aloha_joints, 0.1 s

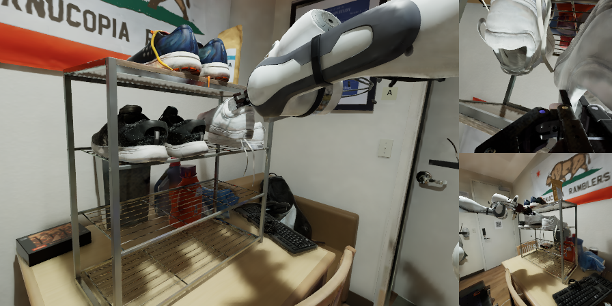R joints 114 40 -124 -132 30 170 -14, 612 -77 566, 81 -42 -41, 34 90 -26, 9. Camera 191 497 541, 62 -77 -16, -77 -63 6
[1.994, 0.702, -2.169, -2.311, 0.525, 2.959, -0.241, 0.11]

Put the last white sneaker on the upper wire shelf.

[1.848, 0.494, -2.027, -2.194, 0.462, 3.066, -0.285, 0.00]
